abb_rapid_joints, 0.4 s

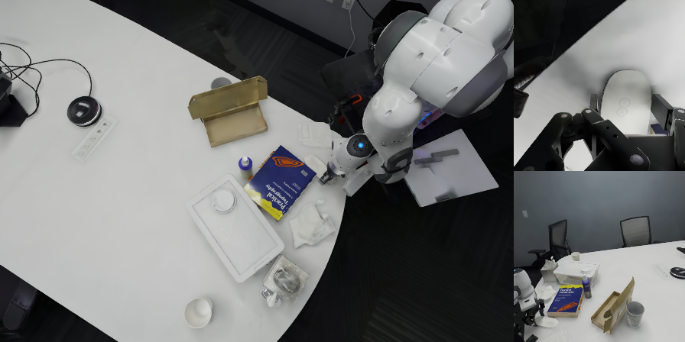R joints 16 49 6 -150 21 199 70, 316 97 14, 0 -1 -100, 94 33 0, 62. Camera 698 256 1096, -11 -26 -96, -92 39 0
MoveAbsJ [15.5,48.8,5.6,-150.0,20.6,199.4,69.5], vmax, fine, tool0;
g_MoveTo 62.4;

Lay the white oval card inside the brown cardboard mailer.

MoveAbsJ [14.1,50.1,6.1,-148.7,19.8,199.5,69.7], vmax, fine, tool0;
g_MoveTo 54.4;
